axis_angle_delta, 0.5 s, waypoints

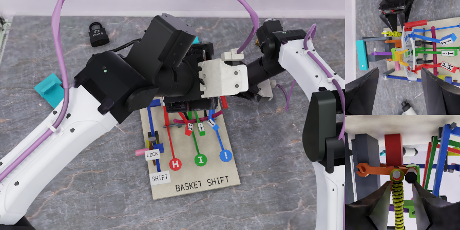R 450 -90 91, -8 71 -70, -100 -8 4, 30. L 344 -28 294, 40 -60 -70, -90 -8 -44, 60. Camera 5 6 868, 42 1 -91, 0 -100 -1

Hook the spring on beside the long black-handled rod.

right position: 0.2 0.1 0.5; rotation: 0.00 -1.00 0.07 1.5; gripper: 3.0
left position: 0.0 0.0 0.0; rotation: 0.98 -0.01 -0.20 0.1; gripper: 6.0
